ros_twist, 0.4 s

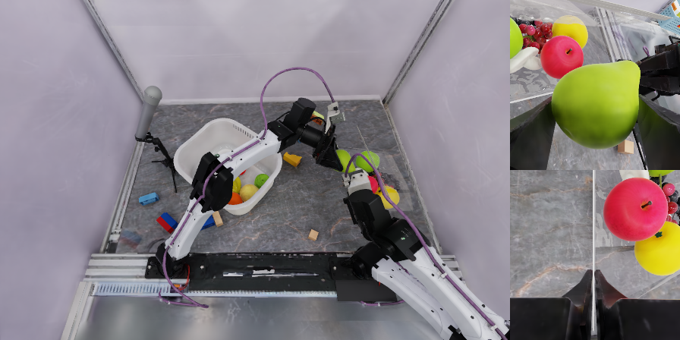R 175 -290 124, 77 -12 -63, 15 -92 36, 2. L 291 -227 203, -37 -91 -20, -83 22 51, 72. Camera -112 15 853, 50 3 -87, 1 -100 -3

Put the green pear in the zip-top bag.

right_twist: {linear: {x: 0.000, y: 0.000, z: -0.001}, angular: {x: -0.01, y: 0.00, z: 0.01}}
right_gripper: {position: 0.000}
left_twist: {linear: {x: 0.000, y: 0.000, z: -0.001}, angular: {x: 0.00, y: 0.00, z: 0.00}}
left_gripper: {position: 0.032}
